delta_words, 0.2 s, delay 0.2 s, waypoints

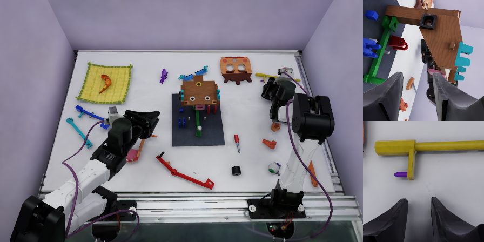R 411 934 709, 5 29 95, 99 13 -9, 23. L -88 783 456, 33 31 89, 16 -95 27, 32. Camera 954, 1 87 49, 100 -1 0

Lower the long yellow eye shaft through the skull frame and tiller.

R left 5 up 9 away 3 tipaway 3 ccw 1 tipleft 1 open 1 L up 1 tipaway 0 close 1
